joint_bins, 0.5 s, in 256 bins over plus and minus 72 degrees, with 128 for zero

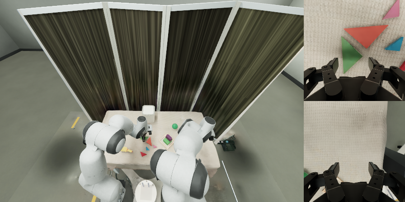R joints -63 -28 37 -158 23 132 1, 325 -423 193, 0 1 -100, -100 3 0, 61. L joints -22 15 -4 -142 3 156 9, 428 41 48, 0 1 -100, -99 -13 0, 62. Camera -110 -56 1147, 69 2 -72, 2 -100 0

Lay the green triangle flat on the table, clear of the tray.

128 128 128 128 128 128 128 183 127 136 129 130 129 134 127 188
